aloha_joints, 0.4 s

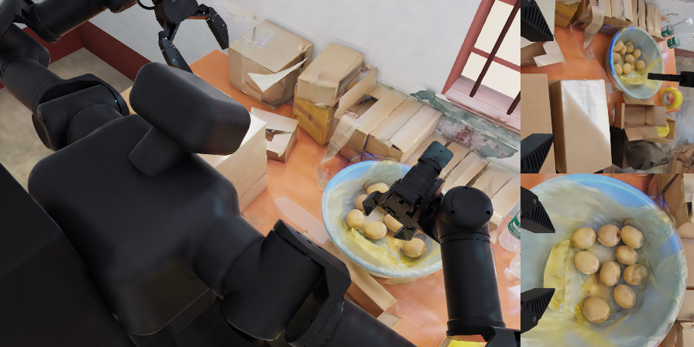R joints -33 -62 30 -114 -149 52 -77, 402 -225 161, 21 20 -96, 5 -98 -20, 71. L joints 7 83 37 -127 41 41 -86, 336 258 380, 8 -62 -78, -100 -1 -9, 108. Camera -174 -377 1011, 45 42 -79, 69 -73 0
[0.124, 1.447, 0.648, -2.210, 0.707, 0.715, -1.492, 1.00, -0.574, -1.078, 0.531, -1.996, -2.609, 0.902, -1.343, 0.66]

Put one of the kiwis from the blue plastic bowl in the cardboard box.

[0.119, 1.466, 0.641, -2.219, 0.719, 0.714, -1.484, 1.00, -0.615, -1.072, 0.576, -1.985, -2.616, 0.890, -1.342, 0.65]
